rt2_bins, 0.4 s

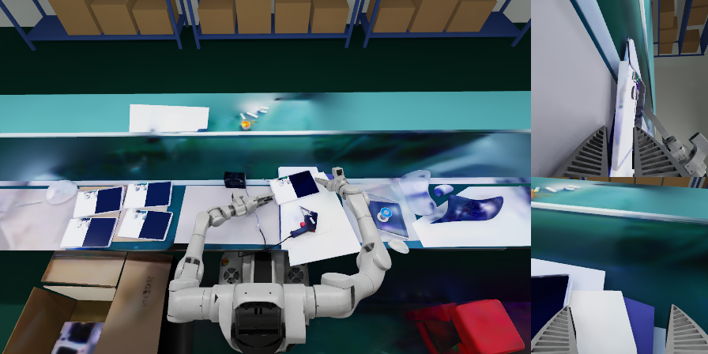R 742 -376 35, 76 14 -64, 19 -98 2, 119. L 619 -56 29, 47 -83 -30, 15 -26 95, 32. Camera -165 -20 1360, 57 0 -82, -2 -100 -1

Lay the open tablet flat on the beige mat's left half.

0 128 128 128 128 128 128 0 134 113 128 130 129 128 187
